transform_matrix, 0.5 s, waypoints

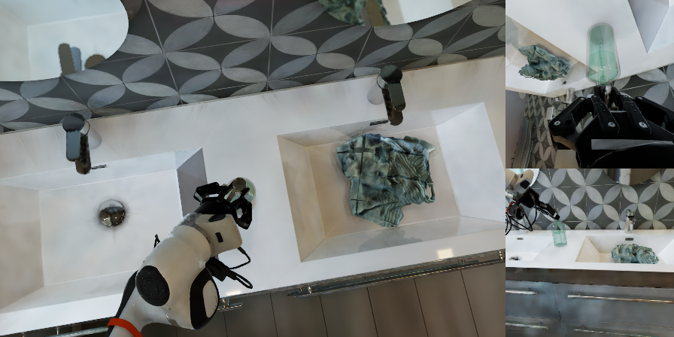R 526 132 278, 67 -32 -67, 43 90 0, 31. Camera 294 74 1375, 25 3 -97, 12 -99 0
matrix: -0.606 0.433 0.668 0.526 0.288 0.902 -0.323 0.132 -0.742 -0.003 -0.671 0.278; gripper: 0.031

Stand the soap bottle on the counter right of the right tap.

matrix: -0.605 0.431 0.670 0.522 0.288 0.902 -0.321 0.132 -0.742 -0.001 -0.670 0.329; gripper: 0.000
